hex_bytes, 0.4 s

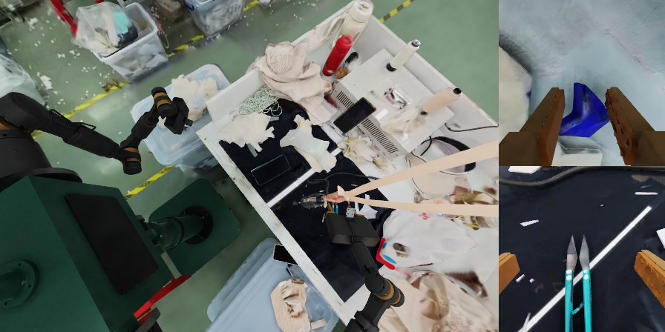R 351 734 -1, 7 71 70, 100 0 -10, 72. L -328 874 406, 1 100 0, -22 0 -98, 24. Camera 1228, 0 98 22, 100 0 0

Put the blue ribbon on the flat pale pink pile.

800800800800800800014A178F9539838938783B2A
